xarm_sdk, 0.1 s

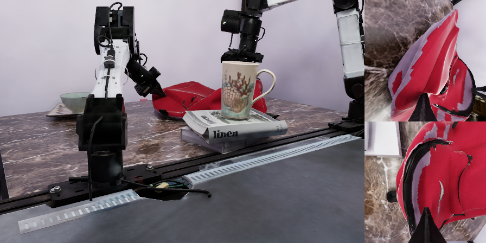R 293 -171 134, 8 16 -98, 97 20 11, 0. L 479 30 71, 4 -77 -64, -30 -62 72, 0. Camera -552 563 269, 83 -49 -25, -51 -86 -1
right.set_servo_cartesian([293.0, -170.9, 134.5, 173.7, -8.3, 102.4])
right.set_gripper_position(0)
left.set_servo_cartesian([479.0, 30.4, 71.4, 131.6, -14.9, -10.1])
left.set_gripper_position(0)

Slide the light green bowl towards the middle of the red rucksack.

right.set_servo_cartesian([291.2, -172.3, 132.7, 175.0, -7.9, 102.2])
right.set_gripper_position(1)
left.set_servo_cartesian([477.4, 22.8, 105.3, 129.5, -16.7, -10.7])
